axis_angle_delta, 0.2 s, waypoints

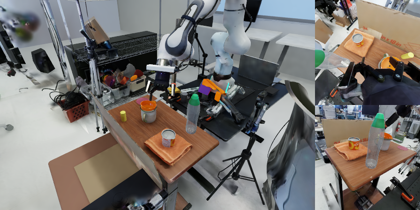R 580 37 151, 46 36 -81, 58 -82 -3, 88. Camera 1000 608 642, -48 -66 -58, -81 59 0

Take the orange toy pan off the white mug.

position: -3.7 -3.5 0.3; rotation: -0.23 0.16 -0.96 8.8; gripper: 8.9
